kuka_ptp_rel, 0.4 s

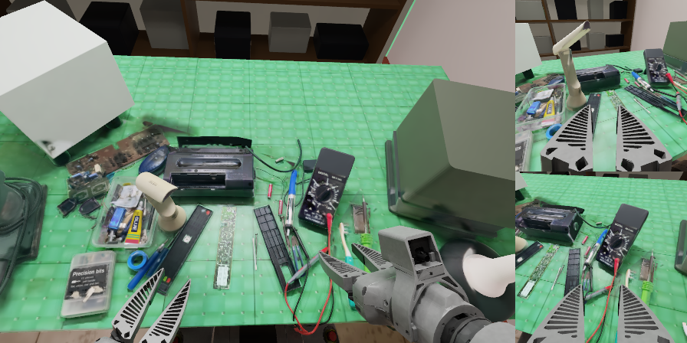R joints -21 -70 -68 -131 130 -36 -63, 543 -142 122, 56 16 -81, 22 -97 -4, 61. L joints 117 27 -8 -147 -28 45 -1, 498 169 100, 86 -31 -40, -34 -94 -1, 45. Camera 416 44 620, 53 -5 -85, -2 -100 5

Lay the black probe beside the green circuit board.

R: PTP_REL {A1 8.89, A2 12.62, A3 -9.59, A4 17.00, A5 2.33, A6 -9.04, A7 2.15}
R: GRIP(46.9)
L: PTP_REL {A1 5.31, A2 4.56, A3 -14.94, A4 0.60, A5 -5.49, A6 -0.80, A7 -14.17}
L: GRIP(45.8)
